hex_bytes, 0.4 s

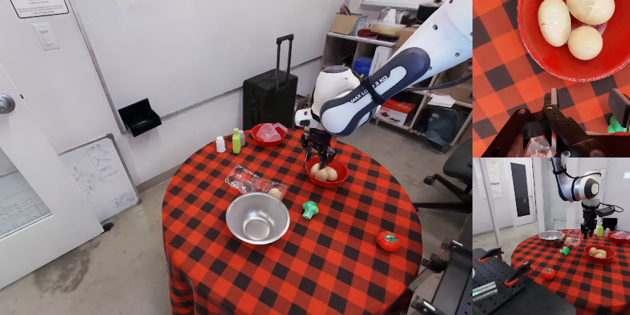R 256 584 679, -1 100 2, 54 2 -84, 56. Camera 699, -2 63 78, 100 4 0

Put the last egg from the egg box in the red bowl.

58E77B7F17F98016125CA
